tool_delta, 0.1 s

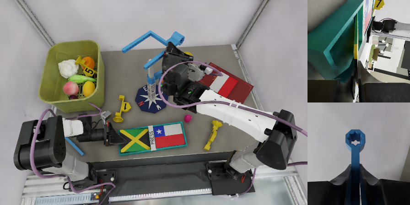R 63 448 459, 26 6 96, -7 100 -4, 14. L -146 760 183, 94 29 15, 29 -96 3, 4. Camera 816, -1 89 45, 100 1 0

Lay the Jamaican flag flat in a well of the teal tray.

R500500500500500500486 L503500500500499500496
